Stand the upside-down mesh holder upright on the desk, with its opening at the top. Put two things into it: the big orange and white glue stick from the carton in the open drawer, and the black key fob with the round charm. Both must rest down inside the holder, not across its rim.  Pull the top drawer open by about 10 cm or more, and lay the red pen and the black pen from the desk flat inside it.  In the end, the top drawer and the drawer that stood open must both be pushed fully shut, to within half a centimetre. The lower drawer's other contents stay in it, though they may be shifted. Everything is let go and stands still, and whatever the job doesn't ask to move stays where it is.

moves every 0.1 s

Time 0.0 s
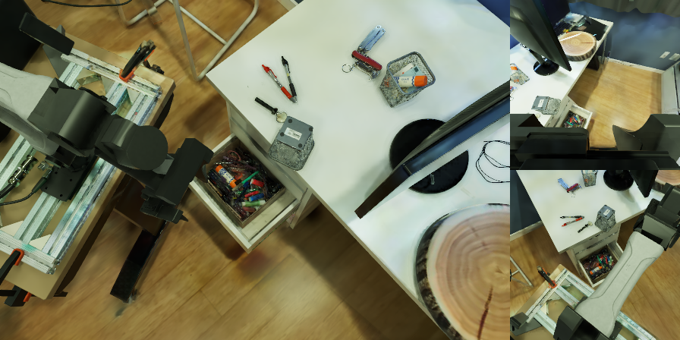C574 R476677290566568469459498409074

R509511513510498495500
R519522526520496490500
R521545537529494490500
R517568544536493493500
R514579546539492495500
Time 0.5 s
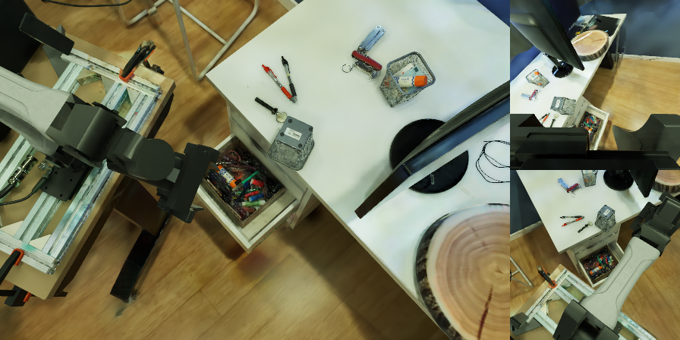C574 R481685297574566484463519409074

R516578546539492495500
R517577544538492495500
R515574543537493495500
R511568540535494495500
R509562538533494495500
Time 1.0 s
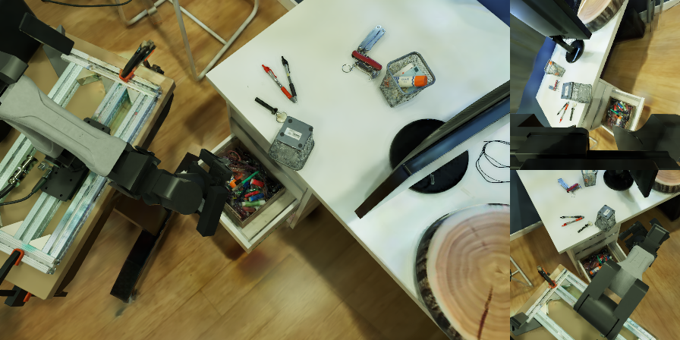C574 R484720313573564522469561427074

R507554535530495494500
R506548533528495494500
R504544532527496494500
R503541532526496494500
R502539531525496495500
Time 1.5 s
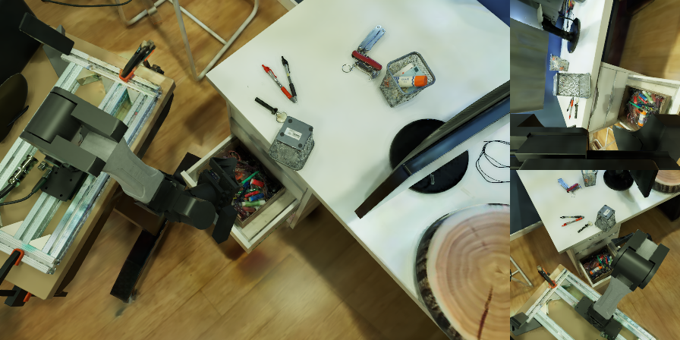C574 R487742322574551544472582451074

R501538532524496496500
R504540535523497498500
R511541535521498499500
R517541535516498499500
R518541535511498500500
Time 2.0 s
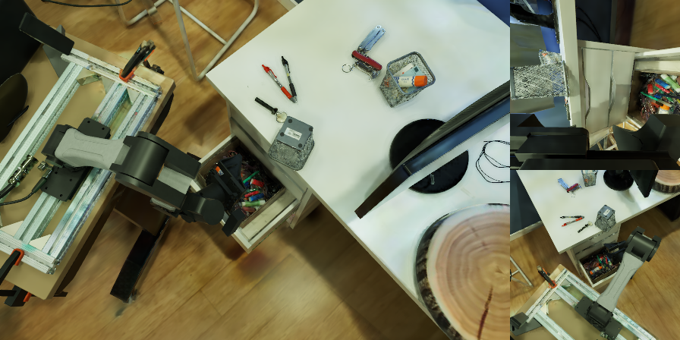C574 R490764334572541556470591472074

R514531530507497500500
R509524524505497501500
R502515513503500502500
R497511507502501503500
R492510505501501504500
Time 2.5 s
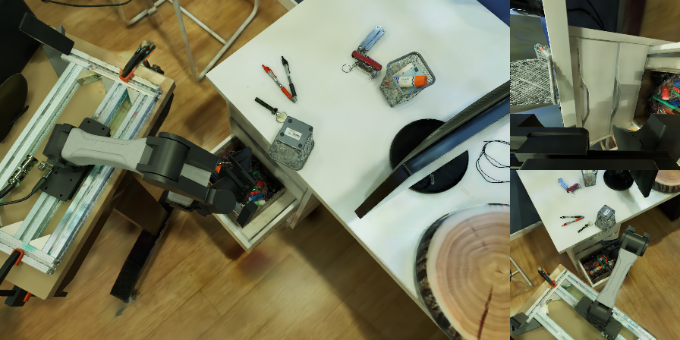C574 R496768340571536561475593474074

R490512505501501505500
R490512505501501505500
R490512505501501505500
R490511504501501505500
R492508503501501504500
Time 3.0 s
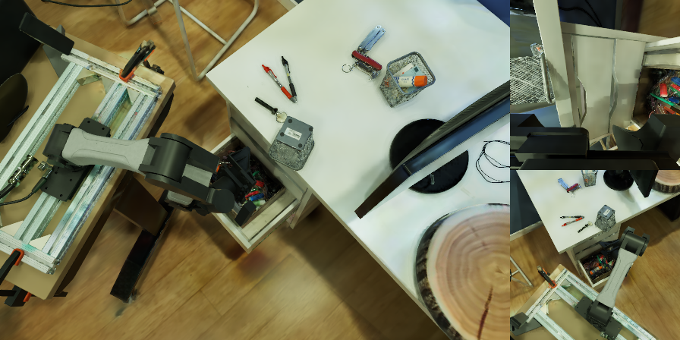C574 R495770341570537561473593475074

R495504502
R496502501
R497501501
R498501500
hold
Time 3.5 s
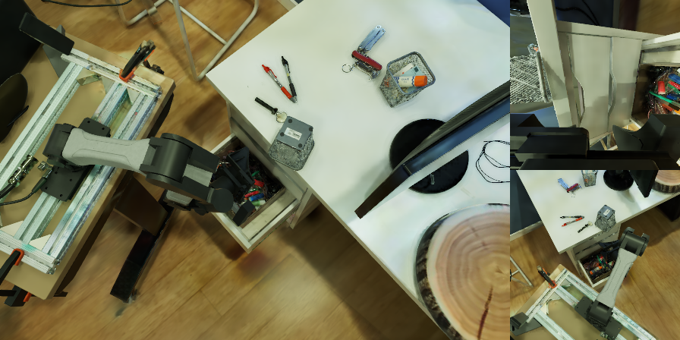C574 R494771342570538561471593476074

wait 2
R508504504
R517508509501500501500
R525510512
R531508513500499498500
R527507510
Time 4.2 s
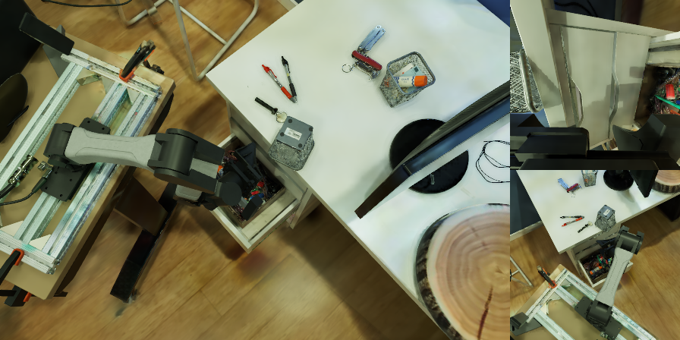C574 R499774346569537562473593475074

R522508508
R516510507
R514511507
R514512507
R514512508500501503500
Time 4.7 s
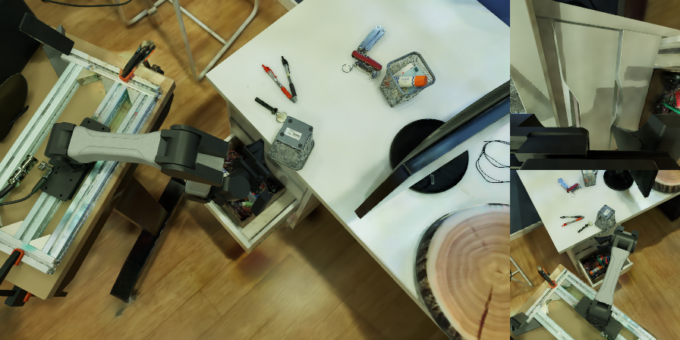C574 R505777350570536562474593475074

R513512507500501504500
R513512507499501504500
R512512506499500504500
R511511506499500504500
R509511506500500504500
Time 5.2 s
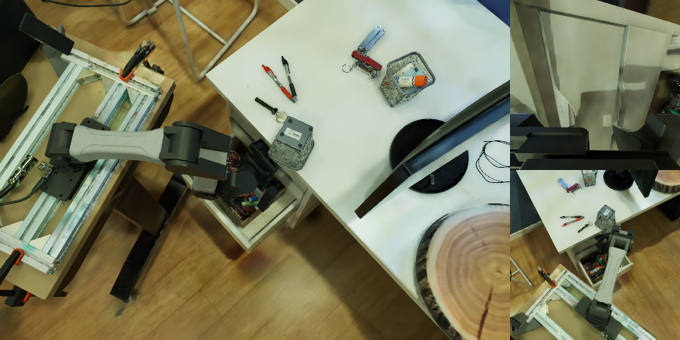C574 R509780353570536562474593474074

R506512506500500504500
R504511503500500504500
R502510501499500505500
R500509500499500505500
R500509500499500505500
R500509500500501505500
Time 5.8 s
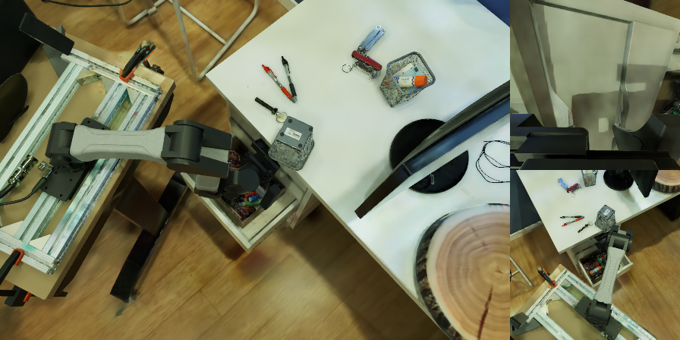C574 R510780354569536562475593474074

R500509500500501505500
R499508500499501505500
R498508499499500504500
R497507499499500503500
R498507499499500503500
R492512495498500504500
R486517492498499504500
R478518486496498506500
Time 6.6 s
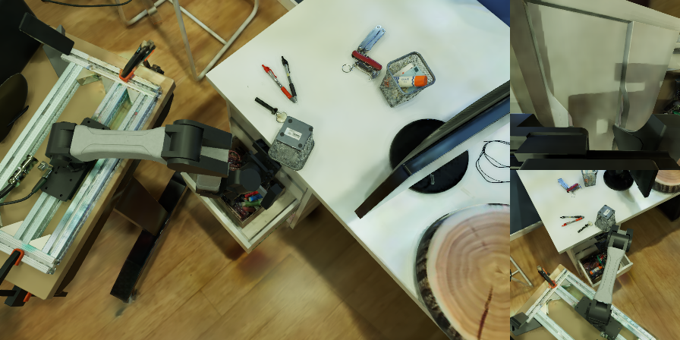C574 R511781354569536562474593474075

R469520481493497508500
R457520473491497512500
R448519465490498515500
R439518459490499517500
R435517457491498517500
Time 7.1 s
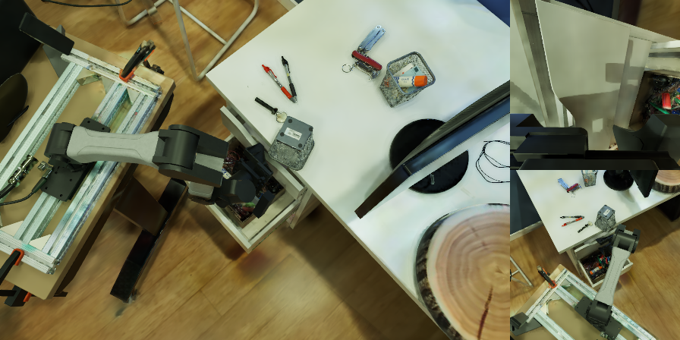C574 R502780346565544561471590466075

R433516456491498517500
R432515456490499516500
R432514457489499515500
R432512457489499515500
R436510458489499513500
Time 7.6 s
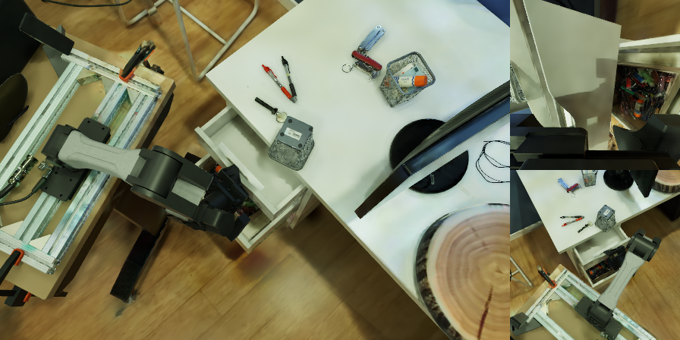C574 R486780331560554559460584463075

R441508458489500512500
R454506464490501510500
R465505468490503508500
R478505478491501505500
R487505485490500503500
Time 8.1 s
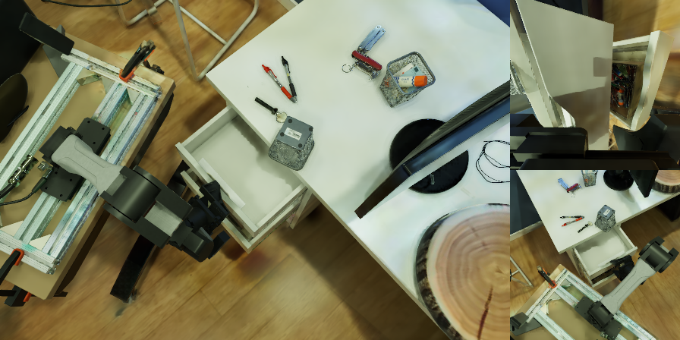C574 R472780320557560556453580462075

R491505489491500503500
R493505490491500503500
R493505490491501503500
R494505490491501503500
R494505490491501503500
R493505490492501503500
R492490494493501505500
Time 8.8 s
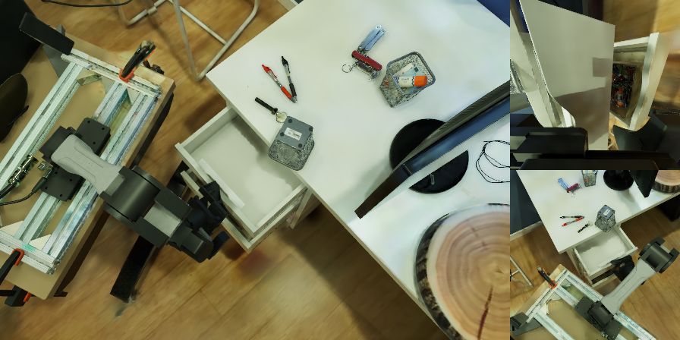C574 R472780319556561555453579460075

R491476497494502507500
R485463500490494507500
R484454502488485504500
R496446503482473496495
R505441503478465489495
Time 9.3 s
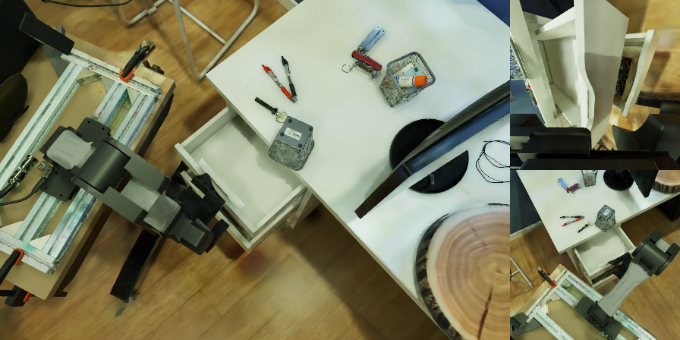C574 R466766321542573554454568444069

R515441509477458483490
R524444512478454478494
R531451517479452475489
R532455522481451474500
R532459527482451474489
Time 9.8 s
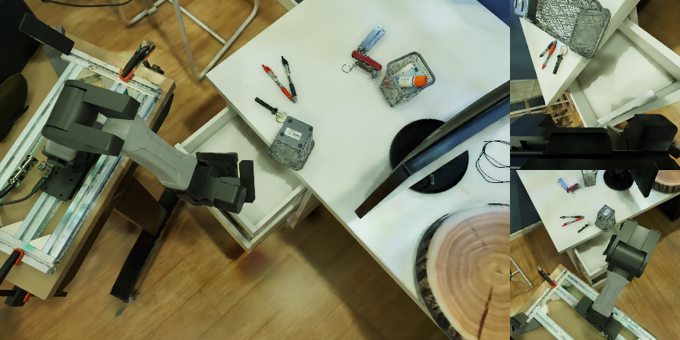C574 R475749329528578556507556418051

R533461529483450473500
R537463531484450472490
R539464532485449471500
R542467535486449471489
R543472537486449473500
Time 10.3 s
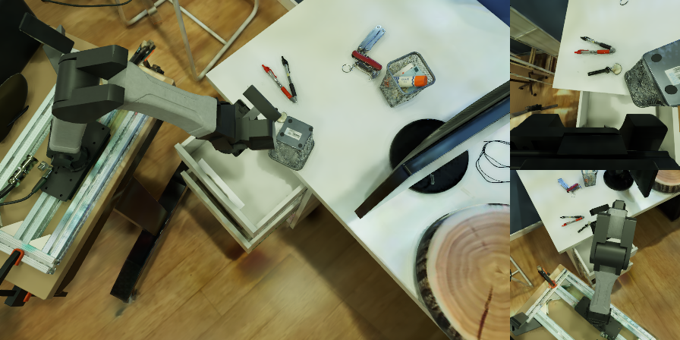C574 R489737346513583555576527441035

R543481540486448475489
R541491541486448477500
R541499542487447478500
R542501543487446478500
R545504544489446478500
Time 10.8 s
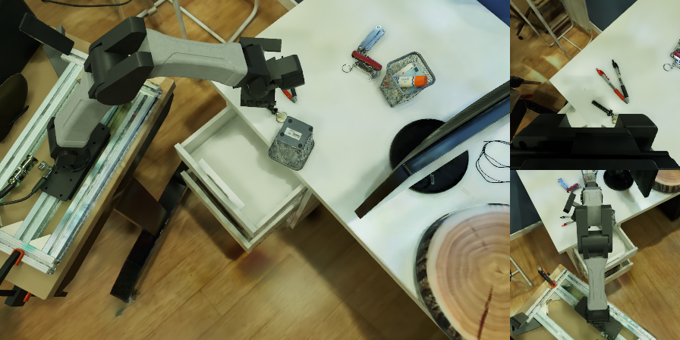C574 R505735366501589545600498502028

R545507544491446479500
R538511540493452482500
R530515535494457486500
R519513526496469490500
R515509521498478492500
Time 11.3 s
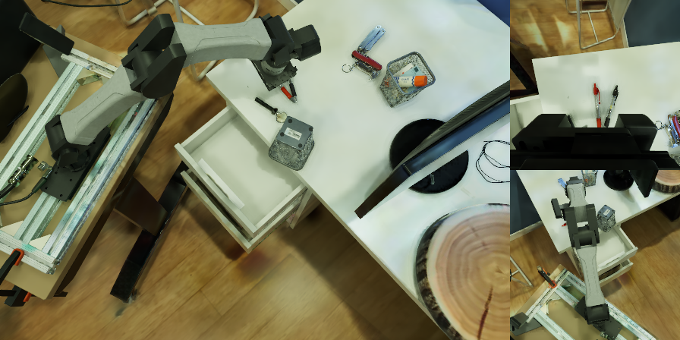C574 R517743381493593536583485553028

R510502512500487495500
R510496508502492495500
R510493505503496495500
R510493504503498495500
R510493504503499495500
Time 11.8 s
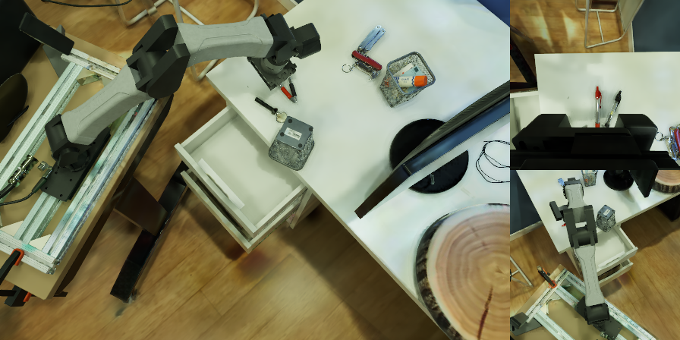C574 R517744383491594534579486560028

R510493504503499495500
R510493504503499496500
R509494504503499496500
R509494504503500496500
R508494504502500497500
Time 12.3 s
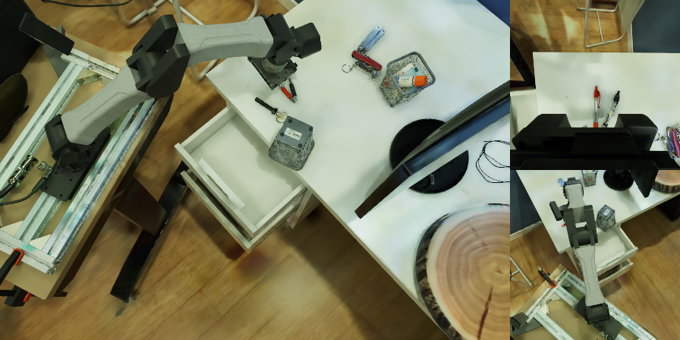C574 R518744383492594535578484561028

R506495503502500498500
R504495502
R501497501
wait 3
R498501503
R497503505
R496505507
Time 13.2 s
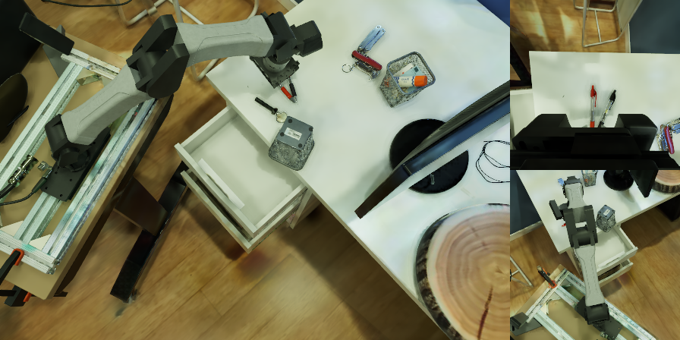C574 R519743384494593536577482561028

R496507508
R494509509
R492511510
R490513511
R488515510500501503500
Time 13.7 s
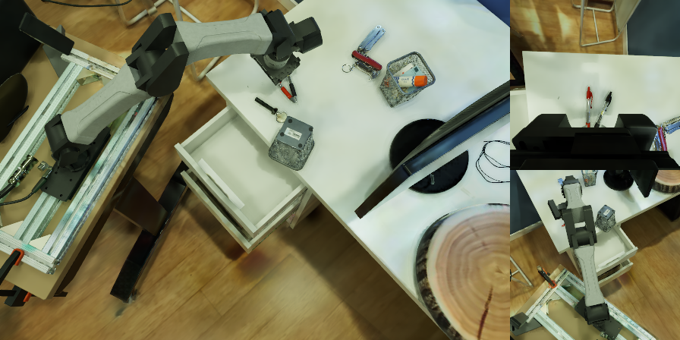C574 R520743386497593537576478562028

R486517509500501504500
R485519508499502505500
R486516506499502505500
R488518504499502504500
R488521502499501504500
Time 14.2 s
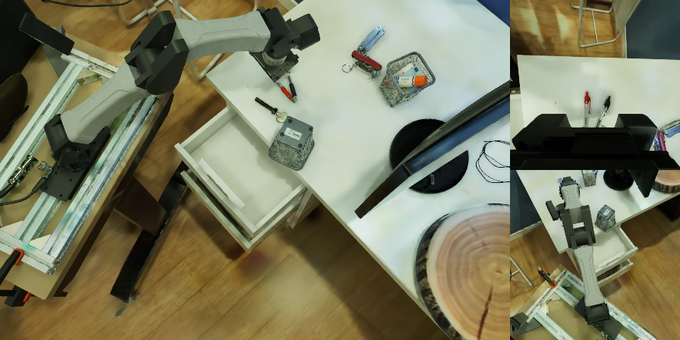C574 R520744389497593538576477561028

R488524500499501505500
R488524500499501505500
R488525500499501505500
R487528499498501505500
R486531499498501506500
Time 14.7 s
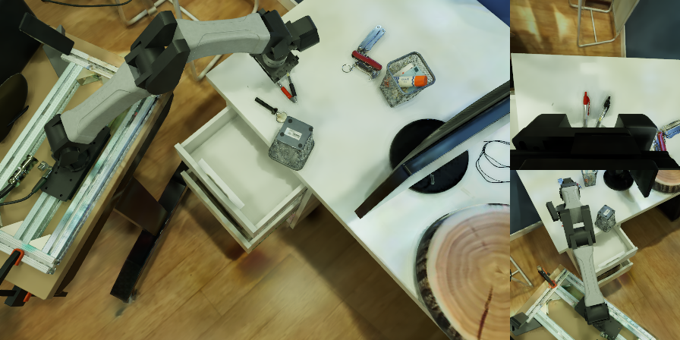C574 R520746389498592538576476561028

R486532498498501506500
R486533498498501506500
R485533498498501506500
R485533498498501507500
R485533498498501507500
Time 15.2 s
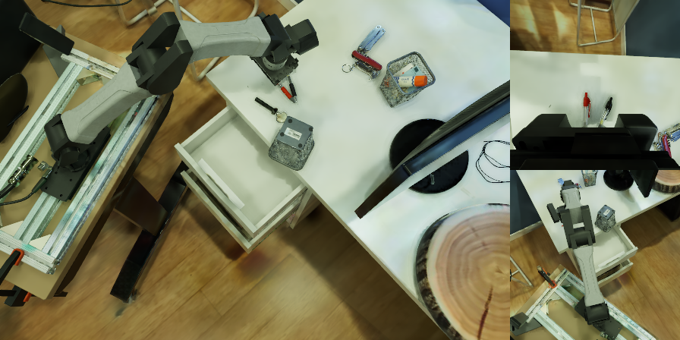C574 R520748389499592539575476561028

R485534498498501507500
R484537498497501507500
R483540496497501507500
R500500500500500500500
R500500500
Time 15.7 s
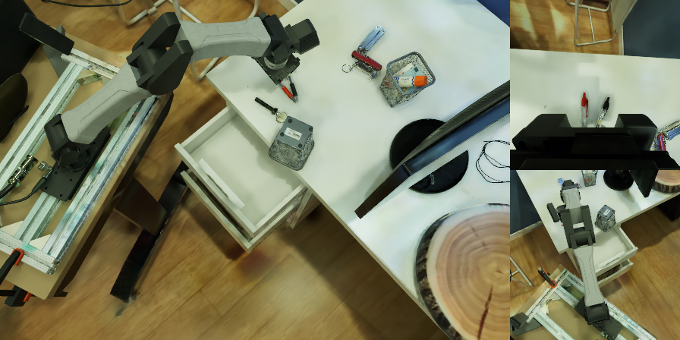C574 R522748390501592540575473561028

R497502499
R497502499
R497504499499500501481
R497505499499500501481
R497505499499500501483
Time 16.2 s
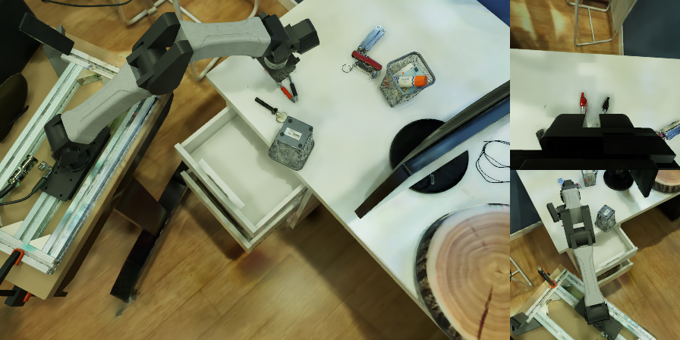C574 R522748390501592540575473561000

R497505499
R497505499
R497505499
R497505499
R497505499
R497505499
R497505499
R497505499
R497505499
R497505498
R497504498
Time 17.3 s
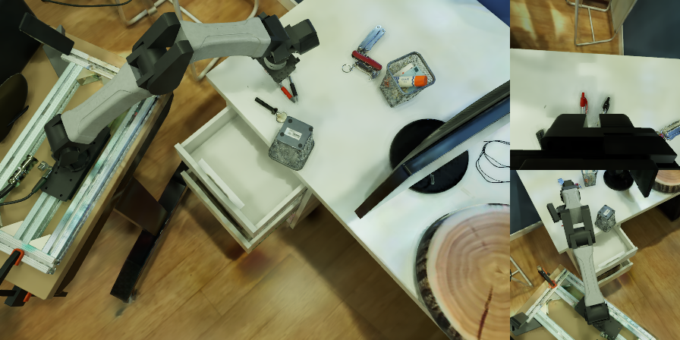C574 R522749390500592540575473561000

R498503499
R499502499
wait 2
R500501500500500501528
R499501500500500501528
R500501500500500501522
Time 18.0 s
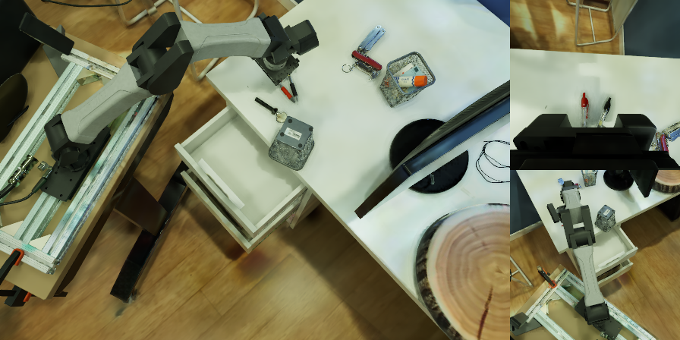C574 R521749390500592540575474561028

hold
hold
hold
R501496501
R502485500501500498500
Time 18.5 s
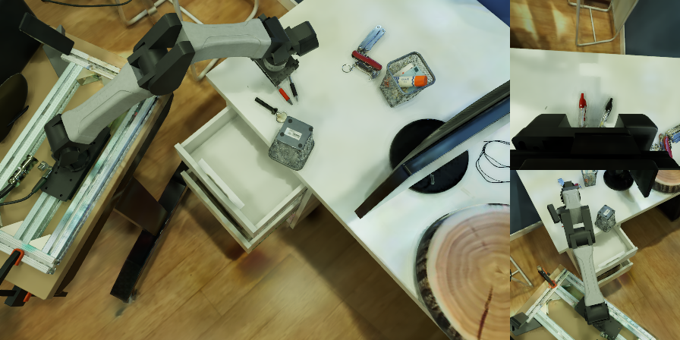C574 R521750390499592539575475561028

R503476500501499497500
R497475492501500499500
R491473485500500500500
R492473486
R495473490
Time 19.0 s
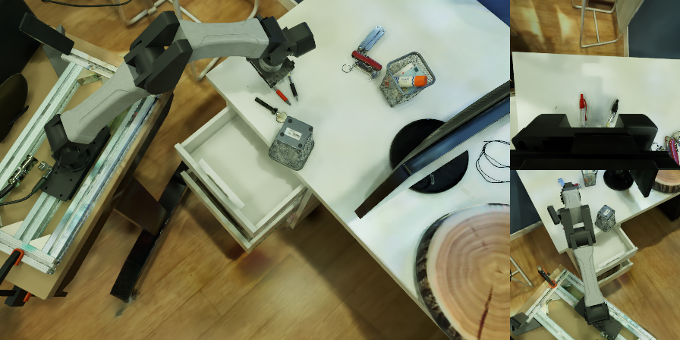C574 R517749388496592538575478562028

R502475493502501496500
R503478494502501497500
R504479494502501496500
R506479495502501496500
R506480496502501496500
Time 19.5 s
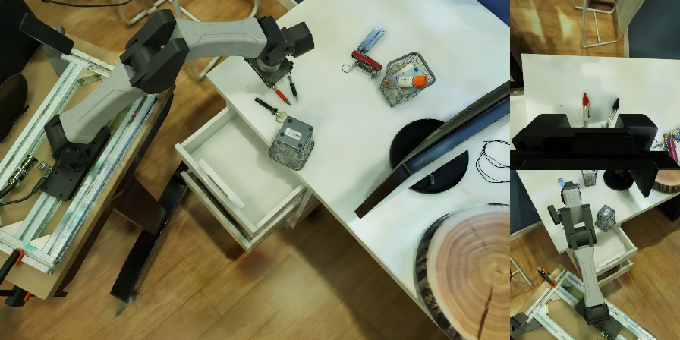C574 R517747387497592538576477561028

R507483500502500496500
R504492501
R500500502
R499505502
R499505501
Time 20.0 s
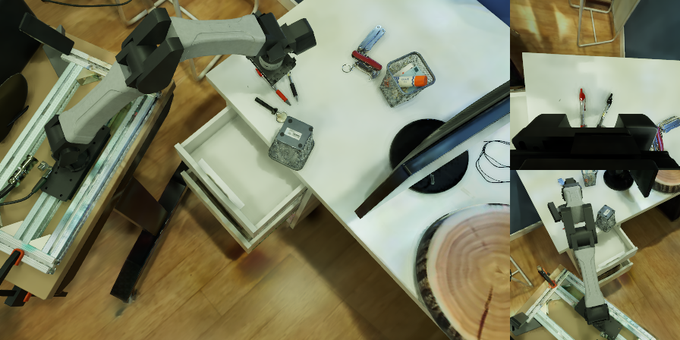C574 R518743386500592539575474561028

R499504502
R499504502
R499503502
R499503501
R499503500
R499503500
R499503500
R499503500
R499503500
R499503500
R499503500
R499503500
R499503500
R497505500500500502500
R495507499499499503500
R493509499498498503500
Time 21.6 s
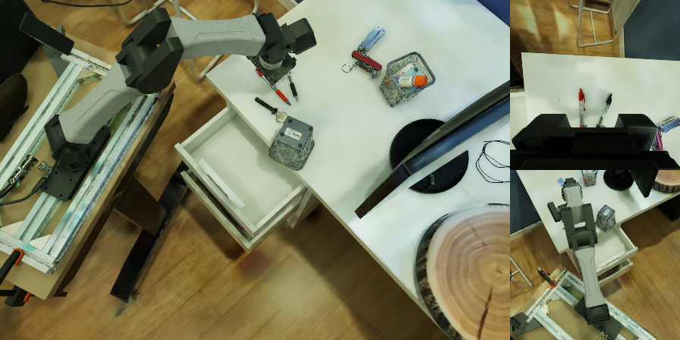C574 R519743386500592540575474561028

R493510499498498503500
R492511497498498504500
R490513496497497505500
R488514496497497506500
R489513496497498506500
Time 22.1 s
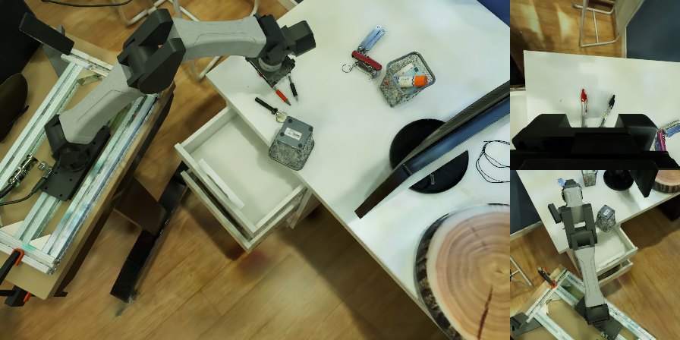C574 R518745386498592539573475563028

R489511497497498506500
R489509498497497506500
R489509498497497505500
R492506499498497504500
R495506500499498503500
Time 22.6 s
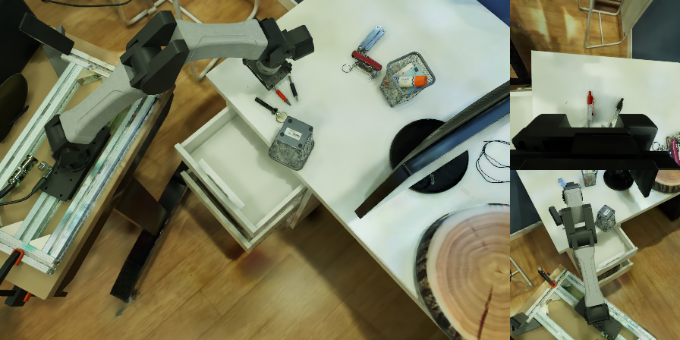C574 R515748385493593537573480565028

R495508500499498503500
R496510500
R497511500
R497511501
R498511501
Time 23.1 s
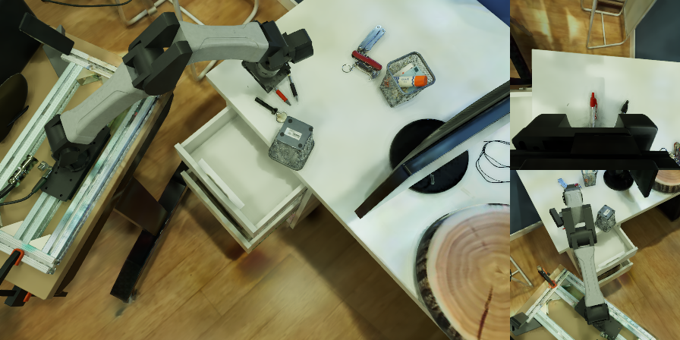C574 R514751385491593536573482566028

R499511501
R500512502
R500514502
R500516502
R500500500
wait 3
R500502500500500500481
R500503500500500500481
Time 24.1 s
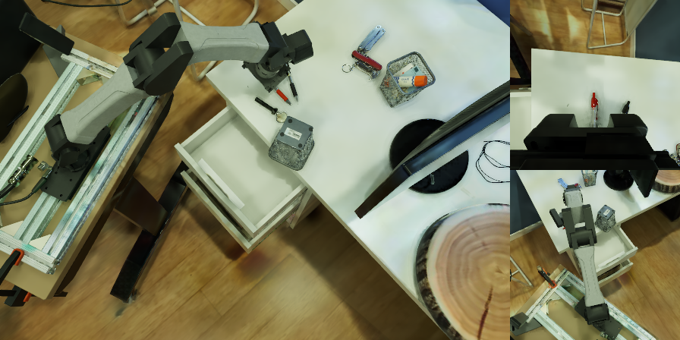C574 R514751385490593536572482567013

R500503500500500500484
R500503500500500500491
R500503500500500500491
R500503500500500500492
R500503500
R500503500
R500503500
R500503500
R500503500
R500503500
R500503500
R499503499
R499503499
R494489497498501503492
R489476495497501505492
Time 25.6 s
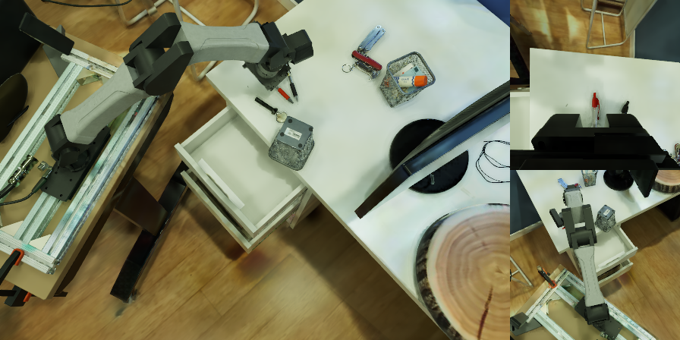C574 R514751385490593536572482567009

R497467494497516503492
R508458496497531500492
R509455495496544498492
R507452494495552497492
R502451492495556497492
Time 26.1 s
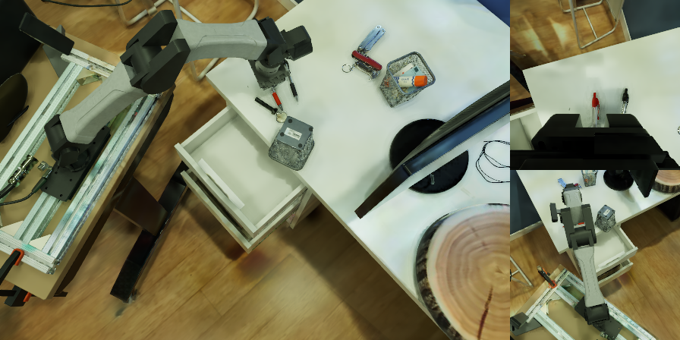C574 R512749382496594533593492535009

R496453489496559497492
R494459485497561498492
R492463481498562498492
R493466481500562497492
R493466481501562496492
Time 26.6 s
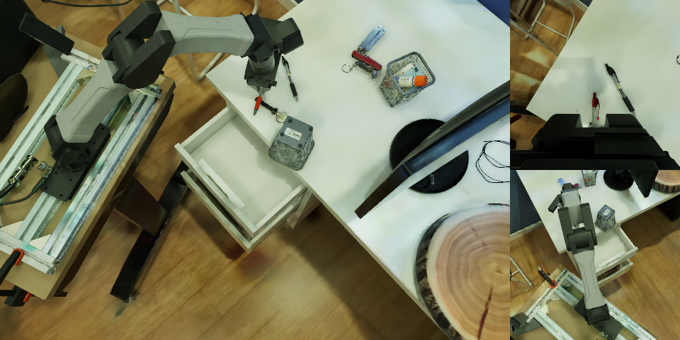C574 R505745377510597524595498468009

R495467480502563495492
R497467480503563494492
R498470479504564493492
R498471476504564492492
R498474476504564492492
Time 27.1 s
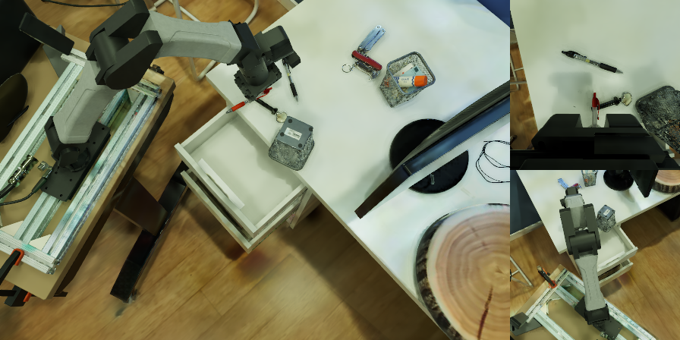C574 R498744370520597512551500414009

R498476477504564491492
R500480477505564489492
R500483477505564489492
R501487475505563488492
R504489475505563486492
